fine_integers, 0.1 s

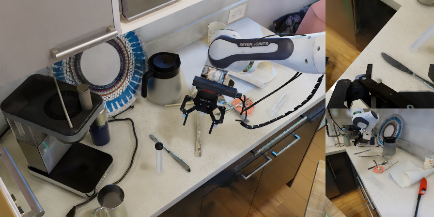R 587 46 142, -2 66 -75, 98 17 13, 87. Camera 319 825 1100, 31 -61 -72, -89 -46 0
58710,4603,14197,-16044,-20137,-7505,8704

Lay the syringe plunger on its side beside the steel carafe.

61541,7481,13953,-16982,-18181,-8259,8703
